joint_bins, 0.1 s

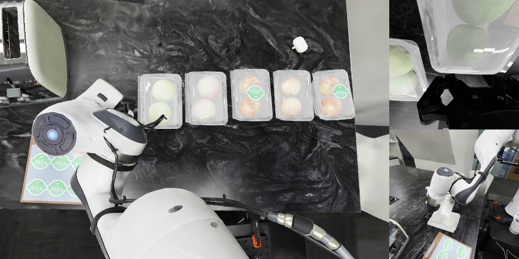R joints 16 35 15 -104 -39 152 56, 626 361 43, 35 2 -94, -5 100 1, 68. Camera 461 173 700, 12 -11 -99, -6 -99 11

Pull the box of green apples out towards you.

130 124 127 121 126 131 133 197
